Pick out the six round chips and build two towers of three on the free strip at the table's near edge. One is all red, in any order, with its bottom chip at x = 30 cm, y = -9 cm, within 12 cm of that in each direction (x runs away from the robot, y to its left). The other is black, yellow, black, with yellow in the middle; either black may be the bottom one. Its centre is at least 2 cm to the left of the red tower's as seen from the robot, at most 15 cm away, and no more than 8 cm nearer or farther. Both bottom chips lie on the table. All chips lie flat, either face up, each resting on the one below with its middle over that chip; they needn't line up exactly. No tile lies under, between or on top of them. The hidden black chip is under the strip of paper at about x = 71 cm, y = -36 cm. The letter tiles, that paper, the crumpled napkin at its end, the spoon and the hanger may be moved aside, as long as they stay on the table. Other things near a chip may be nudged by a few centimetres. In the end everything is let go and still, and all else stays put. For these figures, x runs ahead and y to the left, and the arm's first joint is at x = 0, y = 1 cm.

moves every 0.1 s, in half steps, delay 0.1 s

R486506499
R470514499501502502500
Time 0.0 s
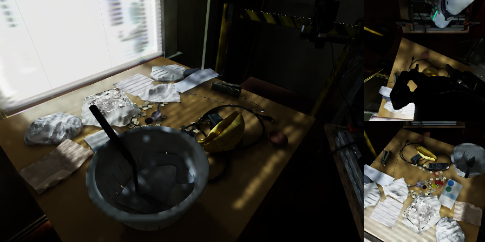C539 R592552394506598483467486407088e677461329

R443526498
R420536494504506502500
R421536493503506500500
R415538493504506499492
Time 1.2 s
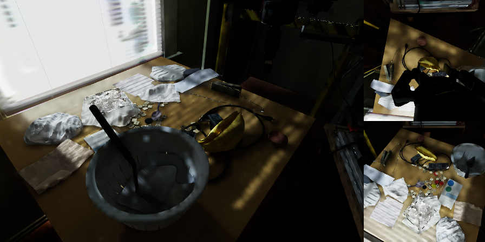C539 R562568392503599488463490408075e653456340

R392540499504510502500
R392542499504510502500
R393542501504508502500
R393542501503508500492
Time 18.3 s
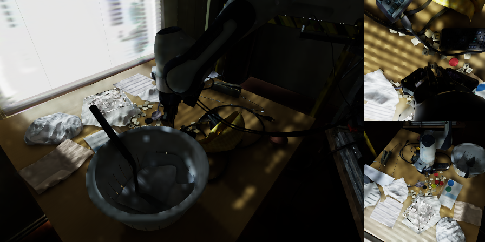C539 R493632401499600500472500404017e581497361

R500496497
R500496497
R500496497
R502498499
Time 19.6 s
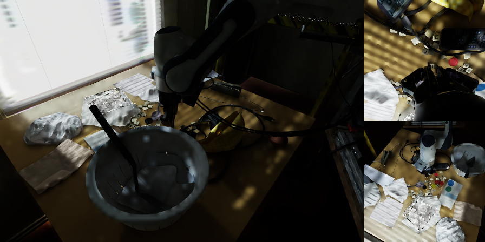C539 R493631401500600500472500404017e581497360

R502498499500500500518
R502498499499500498518
R502498499500500500511
hold
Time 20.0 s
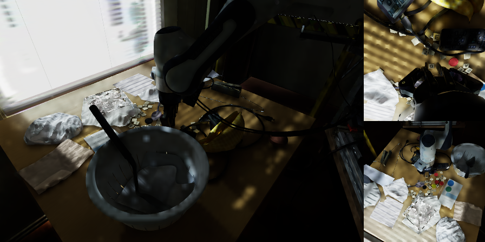C539 R494631401500600500472500404035e581497360

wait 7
R502486499
R502472499
R498454479500500500510
R496442459499500498510
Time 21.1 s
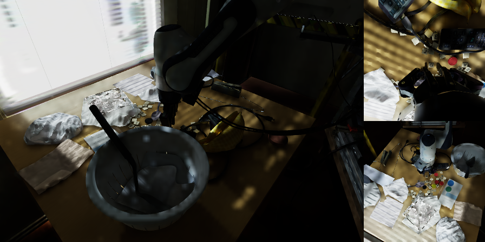C539 R493629401499600500472500404036e581496360

R495452439499500498513
R496470430499502498505
R498488436
R502498446
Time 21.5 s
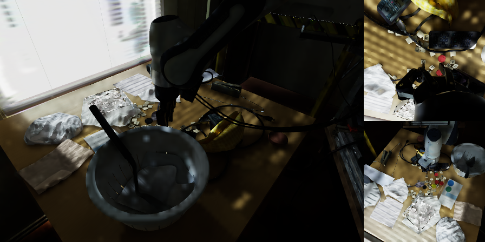C539 R491623393499600500474499403051e583492356

R501502460
R501502476
R499500483
R497500484
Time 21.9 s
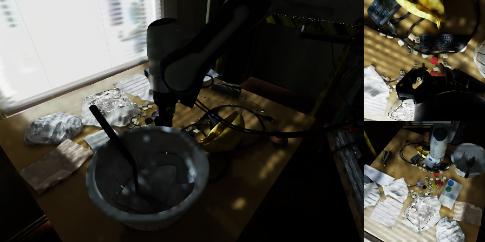C539 R491623387500600499474499403051e583490353

R496500483
R496500480
R495500478
R495500481
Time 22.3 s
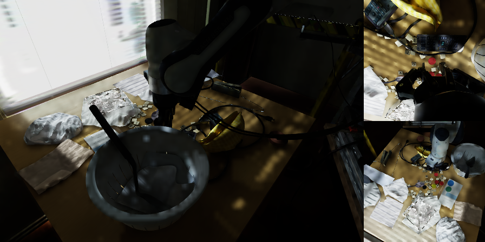C539 R491623384500600499474499403051e583490353

R495498488
R495498494
hold
hold
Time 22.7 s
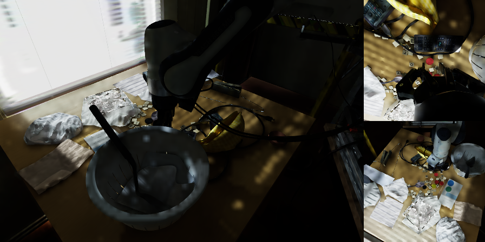C539 R491623382500600499474499403051e583490352

hold
hold
hold
hold
hold
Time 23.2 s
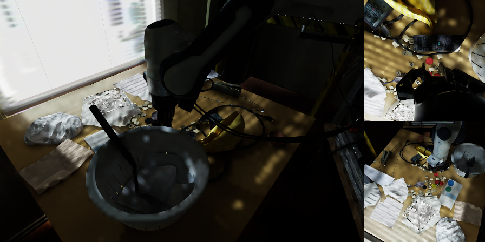C539 R490623382500600499473499404051e583490352

hold
R501502504
R501500504
R503512503
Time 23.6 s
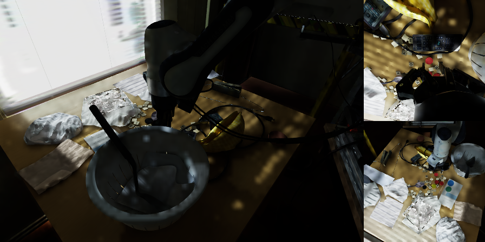C539 R490623382500600499472499404051e583490352

R504524505
R503532503
R501538504
R497540505
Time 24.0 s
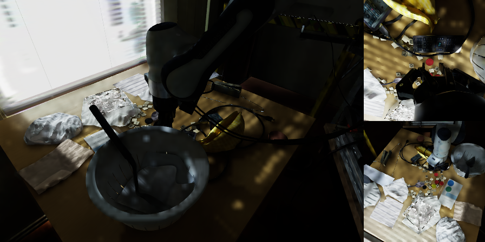C539 R491624382500600500472500404051e583490352

R494540505
R491532505
R491530505
R488530505
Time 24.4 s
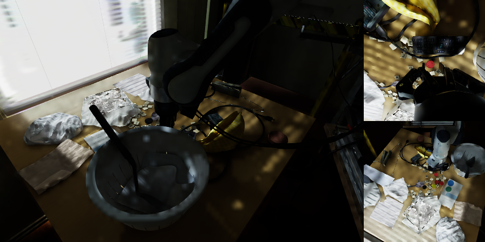C539 R492628382500600500472500404051e582492352

R488526505
R488530505
R488532505
R488528507
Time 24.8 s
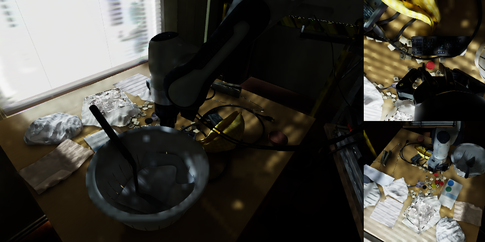C539 R492630382500600500472500404051e581493352

R488524507
R485518507
R485516507
R484514506
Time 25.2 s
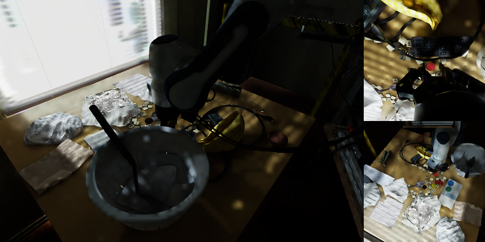C539 R492631382500600500472500404051e581493352

R484514506
R487514506
R490512506
R494508502
R497502500
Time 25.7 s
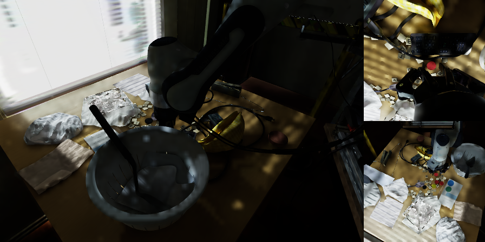C539 R491633383499600500472500404051e580495353

R500500500
hold
hold
hold
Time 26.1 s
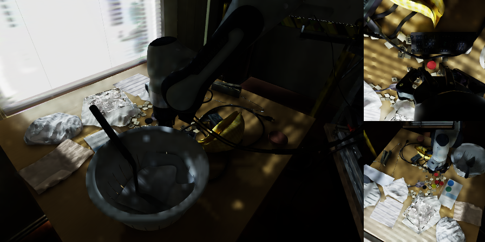C539 R490633383499600500472500404051e580495353

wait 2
R504498499500500500492
R504498499500500500492
R503498497500500500488
R505500496499500498495
R505500496499500498491
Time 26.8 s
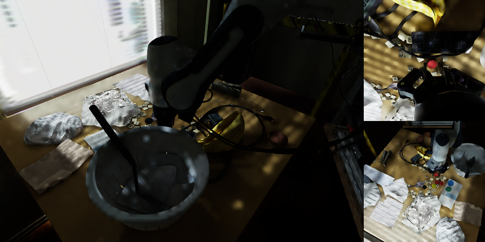C539 R490632383499600500472500404040e580495353

R506500495499500498495
R506500495499500498490
R506500495499500498495
R506500495499500498468
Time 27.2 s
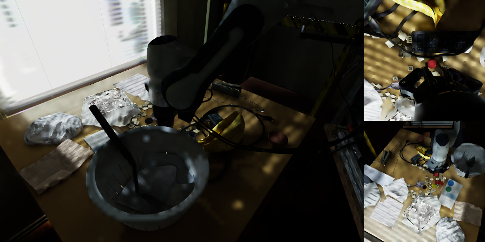C539 R490632383499600500472500404031e580495353

R506502495499500498471
R506502495499500498471
R506502495499500498471
R506502495
R506502495
R506502495
R506502495
R506502495
R506502495
R506502495
R506502495
R506502495
R506502495
R506502495
R506502495
R506502495
R510484494
R514468491
R524428491
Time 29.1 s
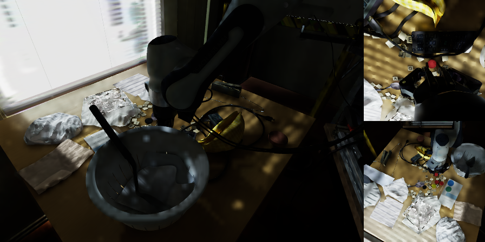C539 R490632383499600500472500404029e580495353

R529390491
R553360489
R578344484
R572378486
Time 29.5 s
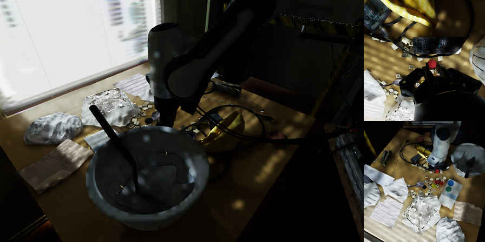C539 R493622381500600499472499404029e585488352

R586410485
R596440484
R605456482
R582464489505498503490
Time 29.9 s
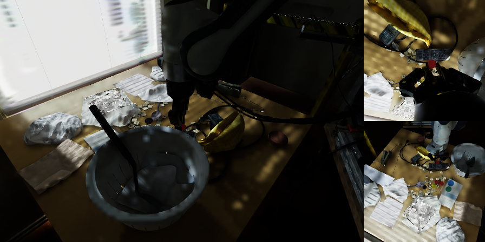C539 R504610378501600497472498404029e595476350

R580466490507498505490
R585470489507500505490
R593474487505500506490
R576474491505500506490
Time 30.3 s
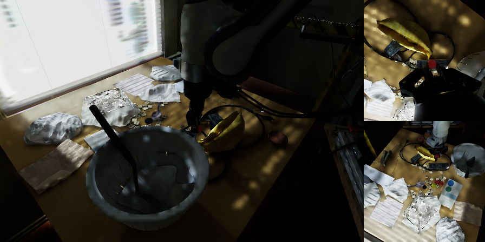C539 R516609375503600498472498404029e602470348

R578474490505500506490
R582474489506500508490
R591478487505500509490
R573478488505500509490
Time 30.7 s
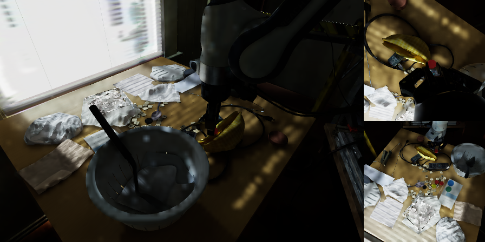C539 R528609372503600498473499404029e609465346

R576482488504502507490
R578486487504500507490
R585490486504502507490
R568490490505500509490
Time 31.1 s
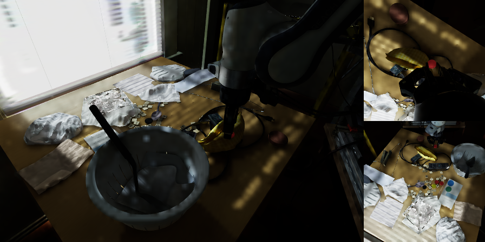C539 R540610370503600498473499404029e617462345

R568498490505500509490
R569506489505502509490
R575516487504502507490
R558510491504502507490
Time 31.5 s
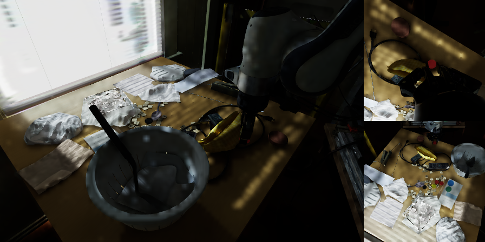C539 R552613367503600498474499404029e621460344

R552516493504502507490
R543520495505502509490
R539524496505504509490
R534524497504504507490
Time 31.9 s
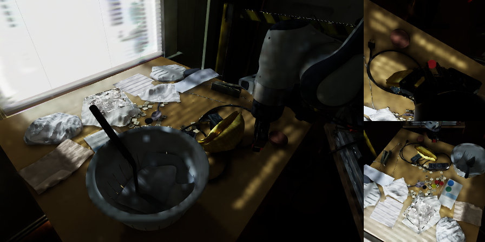C539 R561617364503600499474500403029e622460344

R526522499504504507490
R512514505504504507490
R506510508504504507490
R502508509502504506490
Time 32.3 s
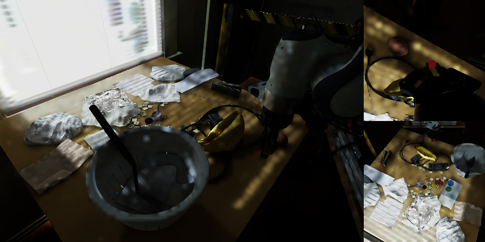C539 R567621362503600499474500403029e621460344

R501508510502504506490
R501510510502504506490
R501510510502504506490
R503510510502504506490
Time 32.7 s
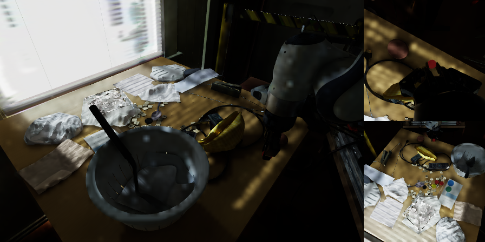C539 R569623362503600499474500403029e620460345

R501508510502504506490
R496504511502504509490
R492500512502504509490
R490496513501504507490
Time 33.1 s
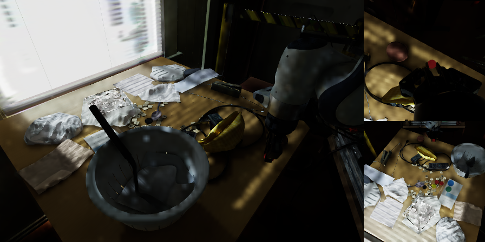C539 R571625361503600499474500403029e618461345

R489494512502502506490
R488494513502502506490
R488494513502502506490
R489494512
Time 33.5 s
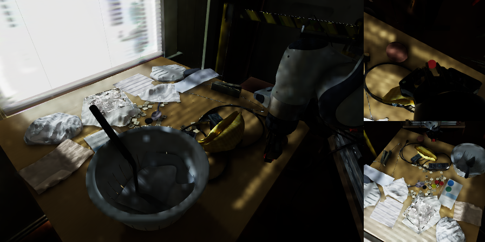C539 R570625362502600499473500404029e618461345

R493496511
R498496507
R498498504
hold
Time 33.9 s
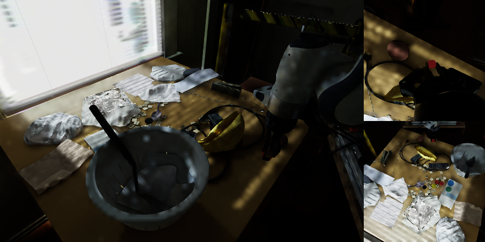C539 R569625363500600500472500404029e618461345

hold
hold
R496510498
R494518500
R492526499
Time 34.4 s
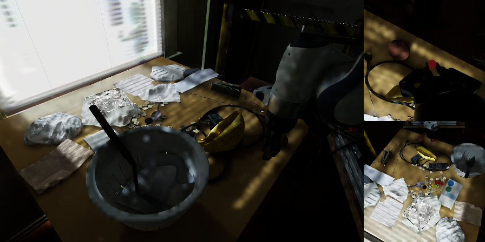C539 R569625364500600500472500404029e618461345

R493532498
R492534496
R492532499
R493530501
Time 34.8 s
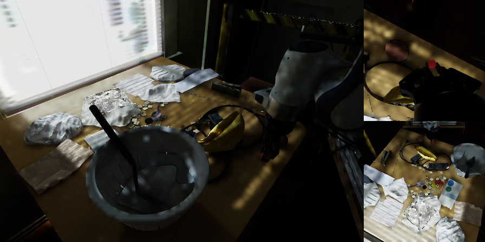C539 R569627363499600500472500404029e615463346

R493530501
R494526500
R494522500
R494516500
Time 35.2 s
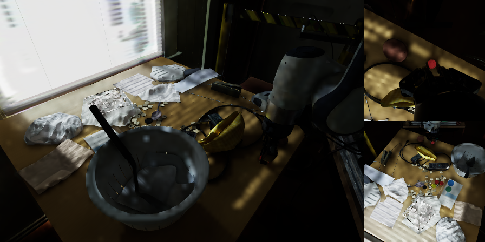C539 R569630364500600501472500404029e611465347

R493512498
R493510498
R495508497
R496508498
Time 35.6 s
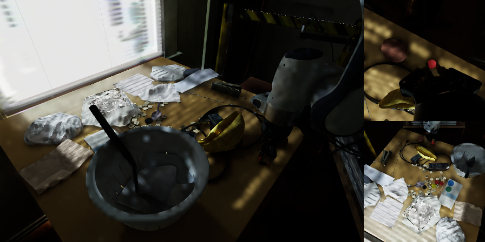C539 R569631363500600500472500404029e610465347

R497506500
R500504500
hold
hold
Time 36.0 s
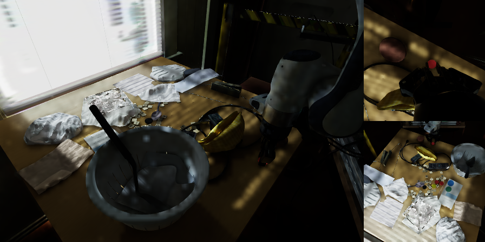C539 R568632363500600500472500404029e609466348

hold
R500500500500500500518
R500500500500500500518
R500500500500500500518
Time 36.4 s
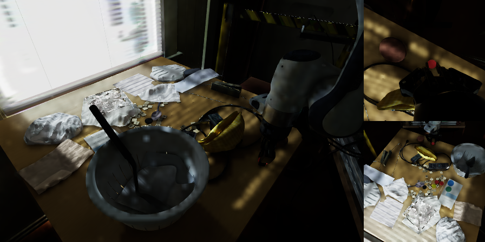C539 R568632363500600500472500404032e609466348

R500500500500500500512
hold
hold
hold
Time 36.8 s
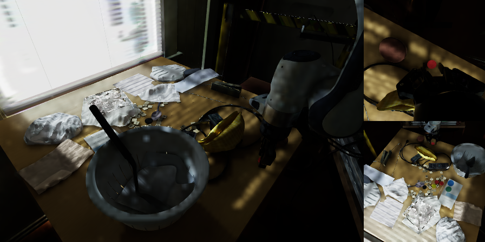C539 R568632363500600500472500404047e609466348

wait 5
R500482500
R499464498
R490426501500496500500
R483392501500492500500
R461366504500486500500
R443352504500484500500
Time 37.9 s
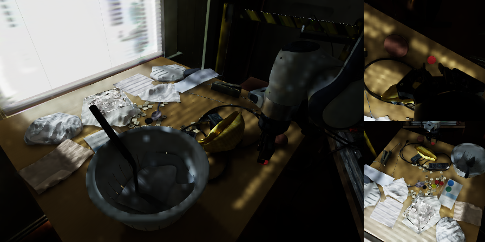C539 R565625365500600500474500403047e616463346

R429378505500478500500
R423410508502470499500
R434446508500470497500
R431474508500468494500
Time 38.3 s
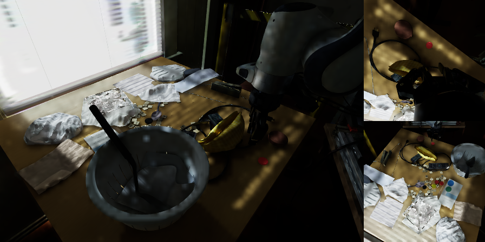C539 R553608366497600500484499401047e629458342

R424490512500466494500
R414498512499466493500
R433506507499474493500
R427510506499476493500
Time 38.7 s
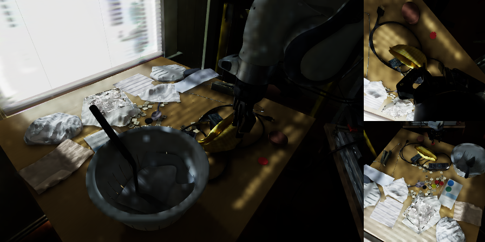C539 R543604368497600500501500400047e625459343

R421510506499474493500
R410508508499472493500
R426508505500478494500
R423508508500476494500
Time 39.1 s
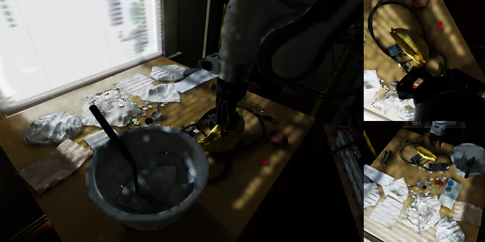C539 R531604370497600500513501401047e617462344

R420510507500474494500
R410508511499470493500
R426506508498478494500
R421508512498476494500
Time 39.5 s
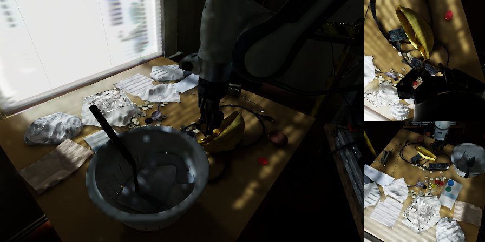C539 R520604371497600500526501403047e609465345

R418510514499474496500
R408510518500470494500
R425510513500478494500
R422514513500474494500
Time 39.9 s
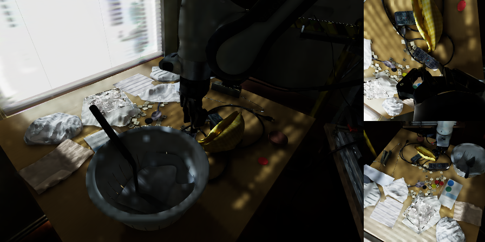C539 R508605372497600500538501408047e602470347

R419518516500470494500
R413520518500468494500
R407528520500472494500
R404538523503476495500
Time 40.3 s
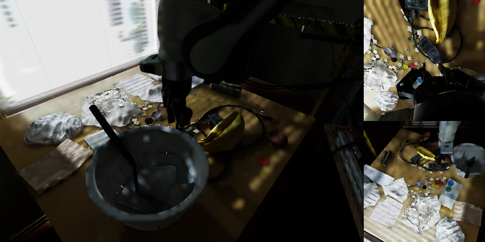C539 R497606373498600499551500414047e594476349

R403544521503480495500
R425538519503486495500
R432544518503486495500
R440546519503486495500
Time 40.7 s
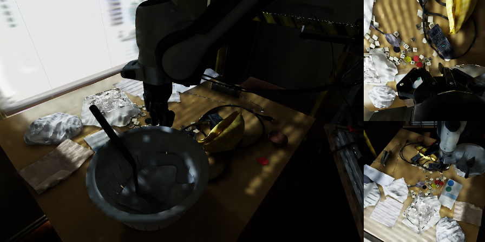C539 R485611375498600498558500419047e586486351

R443544519503486495500
R449542517505488493500
R456536516506490495500
R468526511506492495500
